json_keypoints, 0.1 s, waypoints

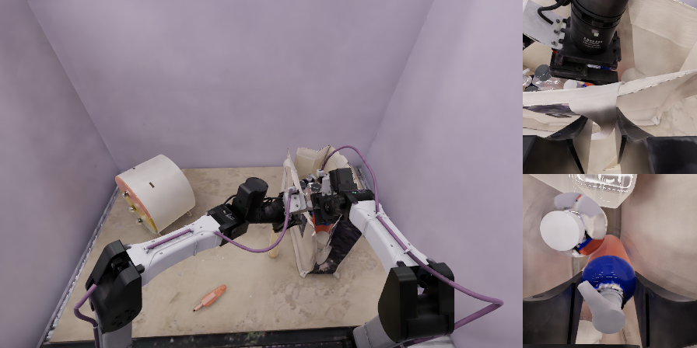R 366 -283 147, 52 4 -85, 11 -99 1, 54. L 320 -176 236, 17 -94 -30, -96 -10 -24, 24. Camera -86 -33 839, 70 -5 -71, -5 -100 2
{"right": {"points": [303.8, -288.4, 249.5, 362.5, -246.2, 146.7, 370.5, -320.1, 147.8]}, "left": {"points": [299.0, -62.8, 271.2, 298.5, -177.8, 230.3, 341.2, -173.3, 241.1]}}

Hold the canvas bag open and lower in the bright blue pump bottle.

{"right": {"points": [300.0, -286.3, 228.2, 358.0, -263.5, 124.2, 361.8, -297.6, 124.5]}, "left": {"points": [299.0, -62.8, 271.1, 300.1, -177.6, 230.5, 339.4, -173.5, 240.5]}}
